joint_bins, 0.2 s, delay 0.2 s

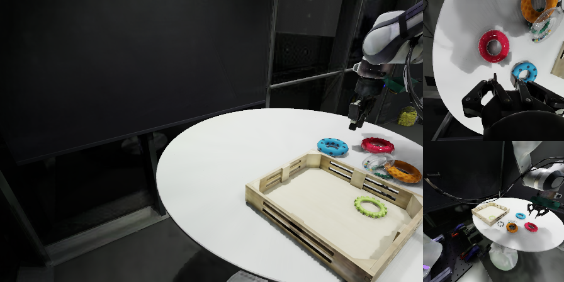R joints -29 47 10 -84 -4 128 -25, 677 -237 73, 1 9 -100, -11 99 9, 42. Camera 280 560 436, 77 -42 -47, -50 -86 -5

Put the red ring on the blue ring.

126 130 126 126 127 133 126 122
